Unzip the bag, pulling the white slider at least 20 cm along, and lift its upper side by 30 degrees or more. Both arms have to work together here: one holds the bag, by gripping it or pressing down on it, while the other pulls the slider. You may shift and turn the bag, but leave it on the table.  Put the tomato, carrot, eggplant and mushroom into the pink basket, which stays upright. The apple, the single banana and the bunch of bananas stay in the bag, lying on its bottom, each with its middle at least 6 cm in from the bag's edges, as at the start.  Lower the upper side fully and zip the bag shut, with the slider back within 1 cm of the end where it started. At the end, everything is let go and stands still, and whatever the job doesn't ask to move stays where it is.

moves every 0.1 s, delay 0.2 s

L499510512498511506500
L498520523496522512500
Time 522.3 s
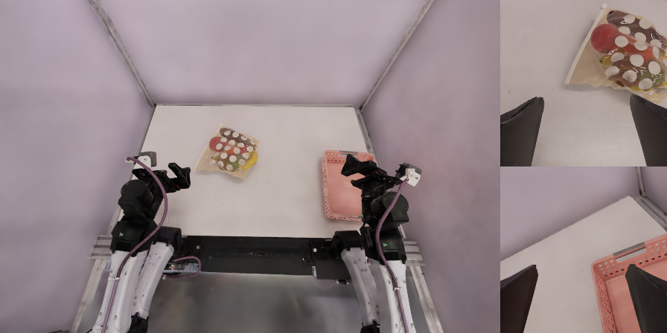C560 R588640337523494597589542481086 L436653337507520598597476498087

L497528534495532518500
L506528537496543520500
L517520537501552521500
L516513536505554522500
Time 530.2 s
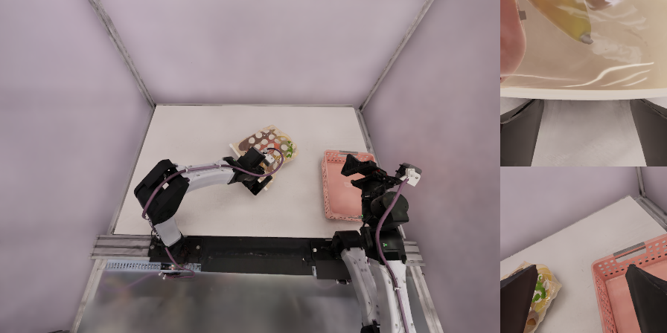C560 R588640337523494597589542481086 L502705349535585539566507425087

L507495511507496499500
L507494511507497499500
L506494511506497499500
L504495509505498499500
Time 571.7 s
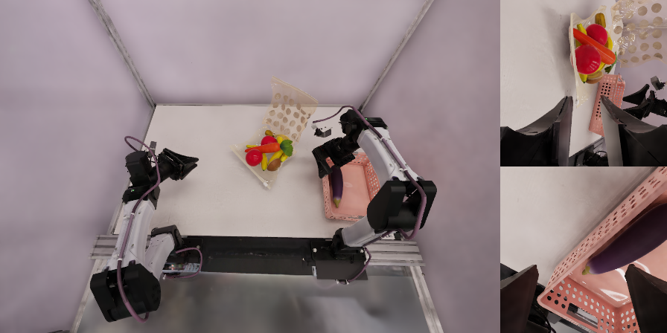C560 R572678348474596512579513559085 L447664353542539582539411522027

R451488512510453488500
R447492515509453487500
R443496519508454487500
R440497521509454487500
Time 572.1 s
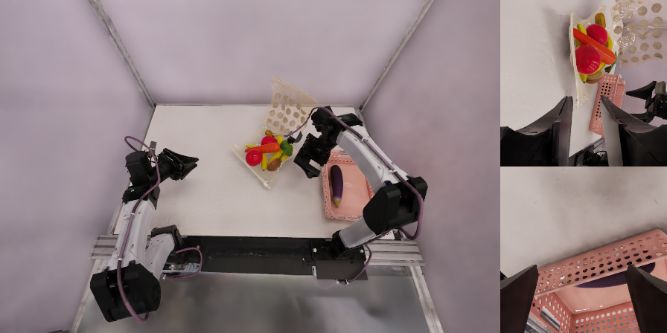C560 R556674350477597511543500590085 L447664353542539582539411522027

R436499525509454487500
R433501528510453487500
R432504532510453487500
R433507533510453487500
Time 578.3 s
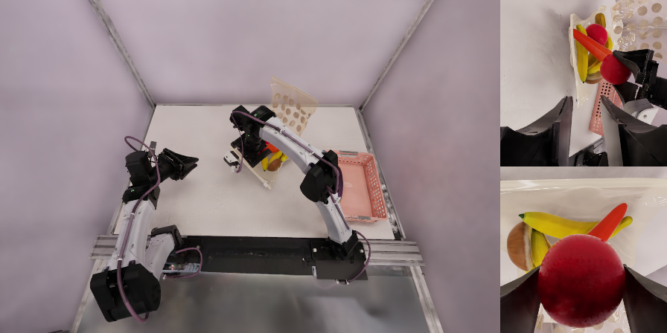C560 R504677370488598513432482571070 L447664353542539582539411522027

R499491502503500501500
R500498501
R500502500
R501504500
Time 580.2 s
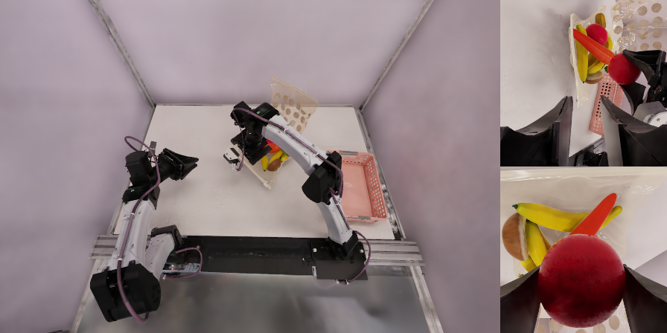C560 R504673370486598517433478571070 L447664353542539582539411522027

R576468478506500506500
R573463486509500509500
R571474487507499508500
R572488487504507506500
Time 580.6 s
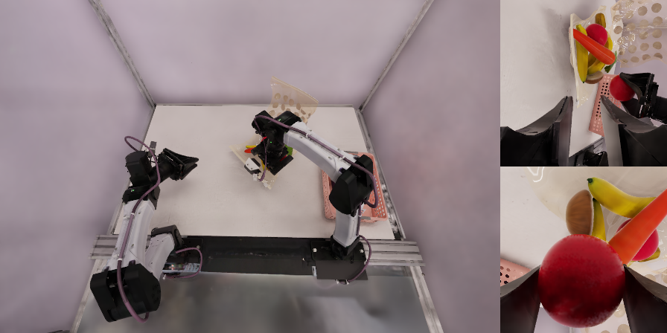C560 R527673360492599512433485573070 L447664353542539582539411522027

R573496489503516505500
R575497493504524505500
R575496495504528506500
R577498501505530506500
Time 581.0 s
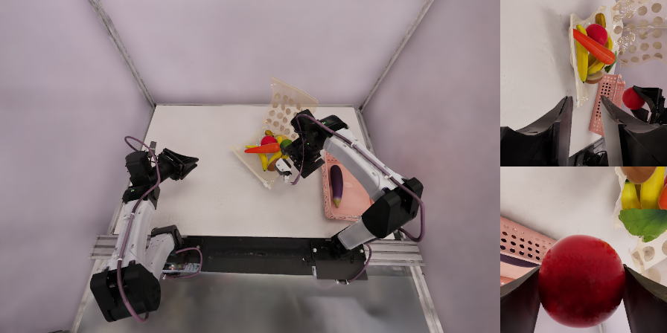C560 R553669354491598517442481579070 L447664353542539582539411522027

R578501504504531506500
R576505509504531506500
R574507514504530506500
R566508519505529506500
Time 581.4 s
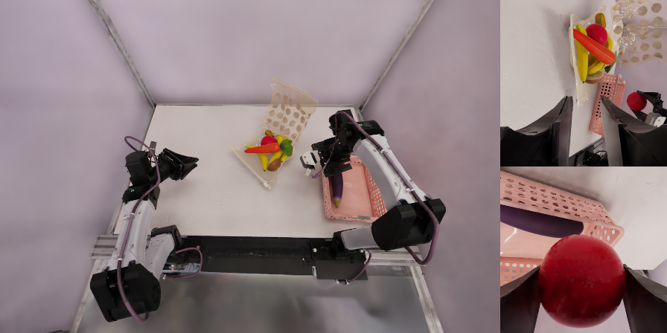C560 R580669353495597522471478593070 L447664353542539582539411522027

R559511522505529505500
R548511526504528505500
R541506528506528505500
R533500527507523504500
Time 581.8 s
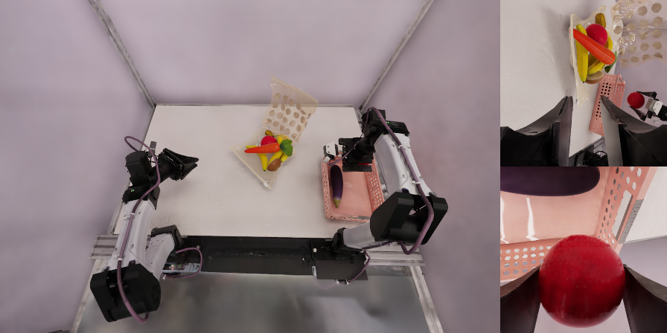C560 R602672355499597523502477597070 L447664353542539582539411522027

R527498523507519503500
R517497516506512502500
R509496513505508501500
R505496511504505501500
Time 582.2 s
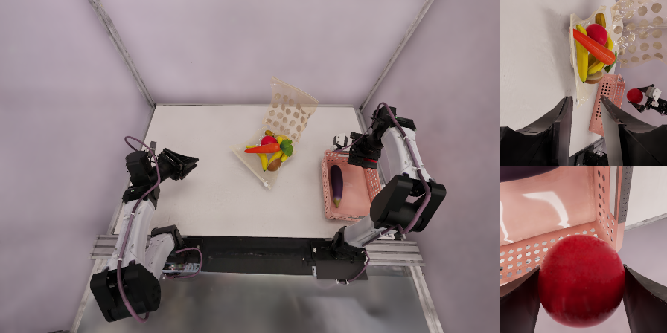C560 R611675360502597525522475594070 L447664353542539582539411522027

R504496510504504501500
R504496510504503501500
R504497510504503501500
R503497509503502501500
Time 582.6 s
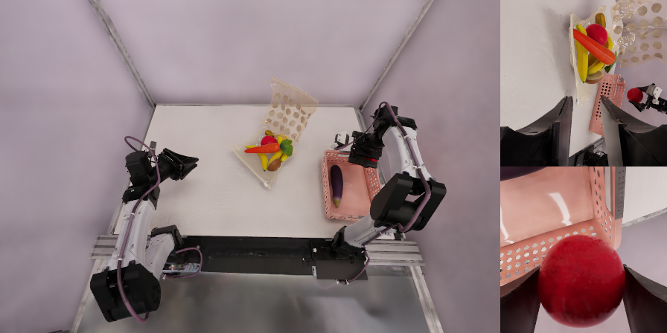C560 R612675360503597526525475593070 L447664353542539582539411522027

R502498506503502501500
R501499503
hold
hold
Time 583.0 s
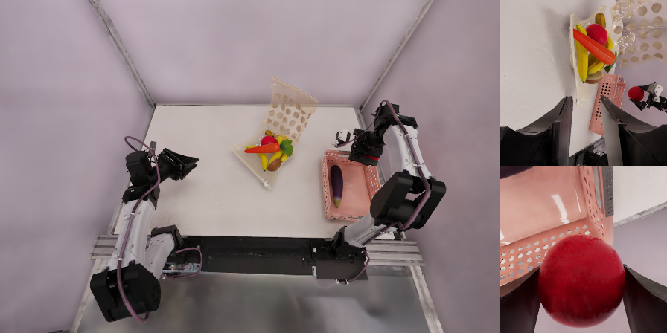C560 R613674363503596528527472592070 L447664353542539582539411522027

hold
hold
hold
hold
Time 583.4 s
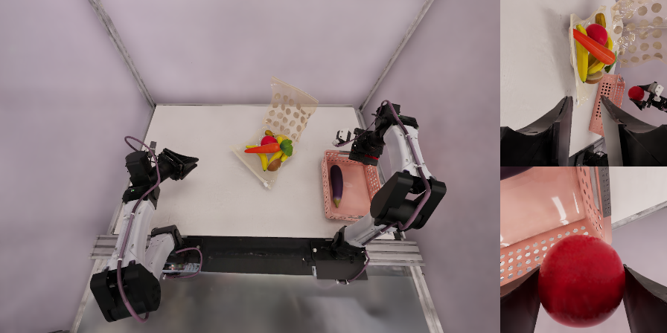C560 R613674363503596529528471592070 L447664352542539582539411522027

R499519496499499500500
R499538494
R499556491499498500500
R500559492501497499500
R502547500505497498500
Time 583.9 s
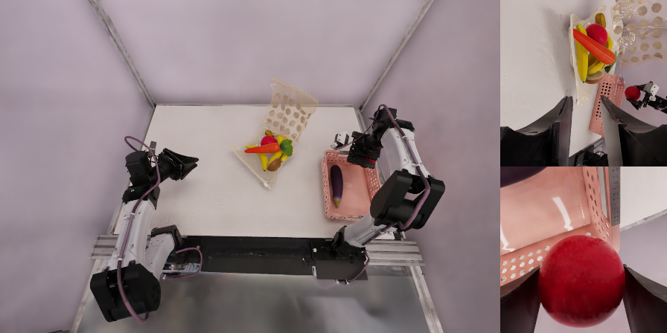C560 R613681361501596526528474592070 L447664352542539582539411522027

R503536506507497497500
R504523510507497497500
R503518509505498498500
R502512506503498498500
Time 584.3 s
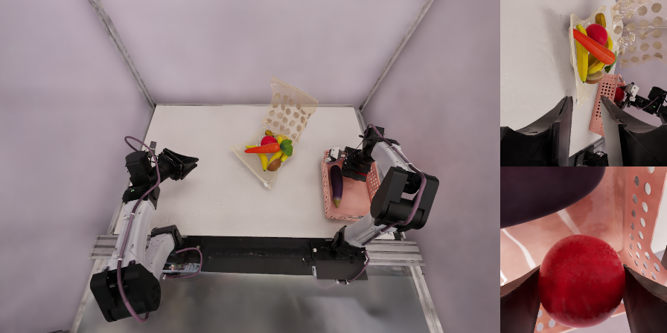C560 R612698358501597525528476593070 L447664352542539582539411522027

R501510503
R500509499499498499517
R499508498498498500516
R499508496498498500514
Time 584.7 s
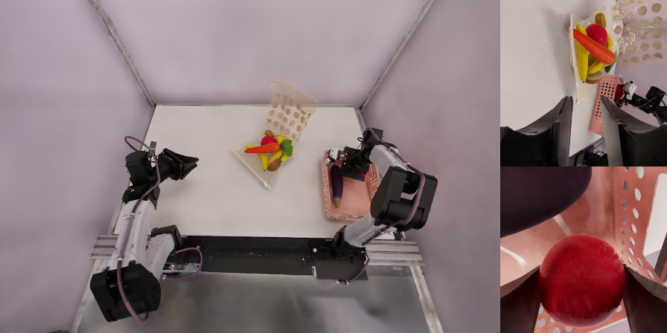C560 R613699360502595530527470592071 L447664352542539582539411522027

R499509495497498500500
R499508495497498500500
R499506496
R499503497
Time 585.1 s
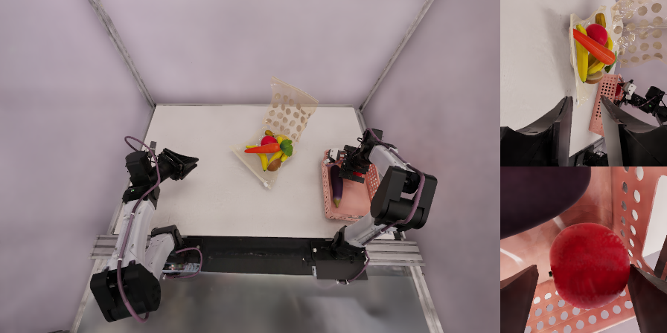C560 R613700360502595530526470592085 L447664352542539582539411522027

R500489498
R500477498
R500453498
R501429501
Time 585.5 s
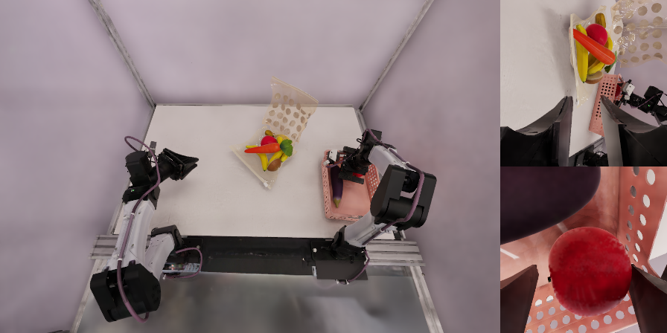C560 R613701360502596528525472593085 L447664352542539582539411522027

R499418501
R495418496
R484442488498497500495
R475464484496493500495
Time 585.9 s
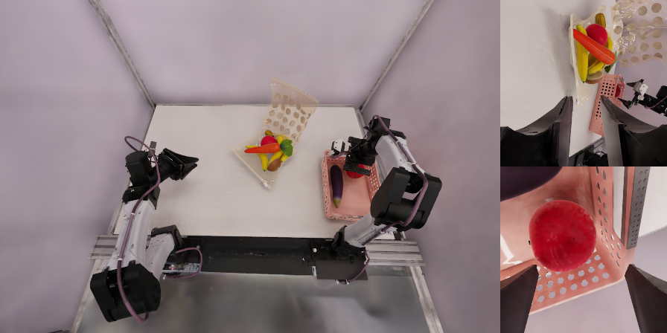C560 R614685363502595530525470592085 L447664352542539582539411522027

R461479484494487499488
R451481487494482498488
R439478491495477496488
R433475492495475495488
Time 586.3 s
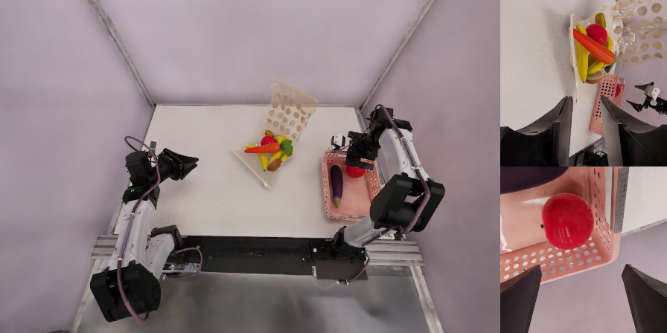C560 R607676361499597526518475595076 L447664352542539582539411522027

R427475494496474495488
R425476494496475495488
R424482494495475495493
R424489496494476494500
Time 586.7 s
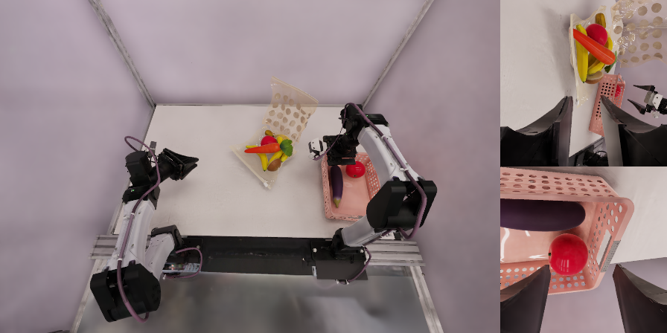C560 R584673361495598519489480597059 L447664352542539582539411522027

R425497498492477494500
R426501500492478494500
R427503502493478494500
R428504504494478494500
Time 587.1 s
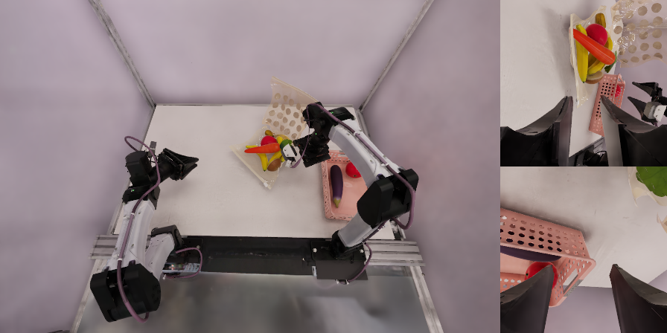C560 R557672361493599512459486590054 L447664352542539582539411522027

R428508506496485495500
R429512507497492496500
R454507504499498497500
R479500499500502497500
